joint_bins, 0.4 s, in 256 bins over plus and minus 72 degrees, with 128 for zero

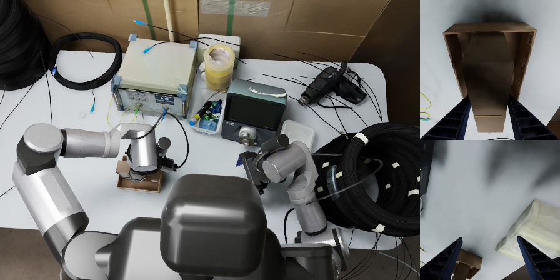R joints -20 -25 12 -122 -45 106 14, 300 -118 121, 11 28 -95, -91 -37 -21, 80. L joints -83 61 -98 -113 70 72 104, 313 248 94, 2 22 -98, -100 6 -1, 52. Camera 9 -24 1224, 35 2 -93, 6 -100 0

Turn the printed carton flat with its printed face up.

128 128 128 128 128 128 128 197 128 129 128 127 127 127 128 76
